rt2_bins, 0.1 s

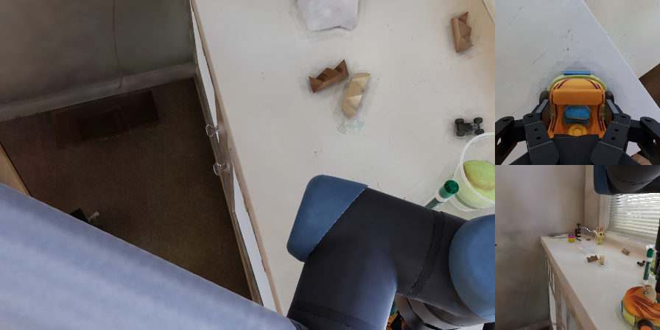R 485 -457 46, 0 -1 -100, -85 -52 0, 62. Camera 288 -406 733, 20 29 -94, 82 -57 0

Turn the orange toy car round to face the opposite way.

0 126 132 132 128 128 128 189
